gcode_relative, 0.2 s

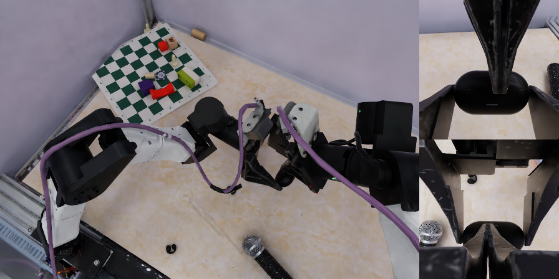R 363 -61 238, 5 70 -71, 99 -10 -3, 0. L 368 -68 206, -11 -99 12, -99 11 2, 69. Camera 142 -5 753, 35 19 -92, 49 -87 1

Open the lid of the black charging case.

T1 G91 G1 X-0.7 Y-3.8 Z-4.4
T2 G91 G1 X0.0 Y0.0 Z0.0 A0.0 B0.0 C0.0 S27.6
